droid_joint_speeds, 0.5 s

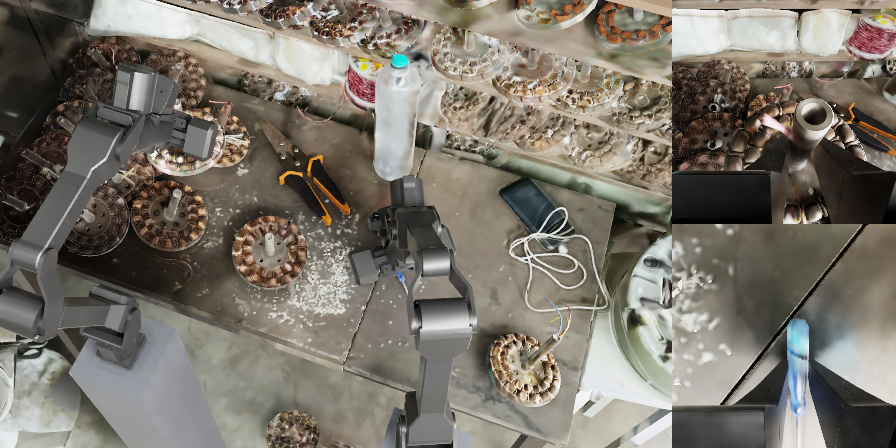R joints 23 103 58 -30 -3 -15, 321 -124 15, 21 15 -96, 62 -78 1, 11. L joints 0 63 66 -45 0 1, 318 273 268, 74 0 -67, -1 -100 -1, 13. Camera -371 -259 1313, 49 18 -86, 35 -94 0

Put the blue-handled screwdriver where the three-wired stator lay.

[0.00, -0.06, 0.06, -0.12, 0.00, 0.00, 1.00, 0.00, 0.00, 0.00, 0.00, 0.00, 0.00, 1.00]
